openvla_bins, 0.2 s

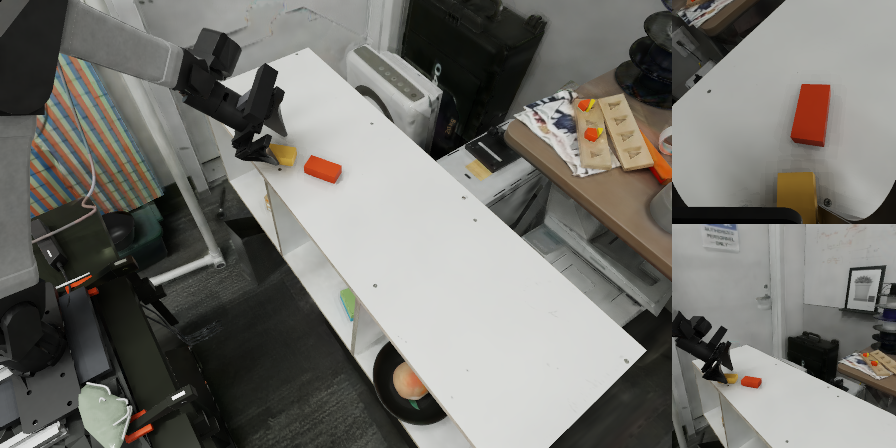R -114 -149 791, 76 34 55, -21 93 -30, 61. Camera 897, 0 -56 -83

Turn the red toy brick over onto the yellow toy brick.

126 123 123 129 128 128 210
